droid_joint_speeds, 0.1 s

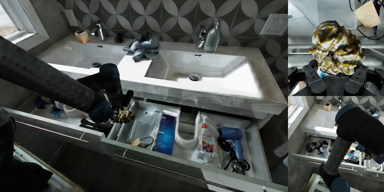R joints -222 -67 128 -148 -92 48, 413 -202 -135, -7 0 -100, -100 -1 7, 69. Camera 18 -502 480, 66 25 -71, 29 -95 -6

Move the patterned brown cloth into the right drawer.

[-0.12, 0.50, -0.30, -0.20, 0.01, -0.09, 0.66]
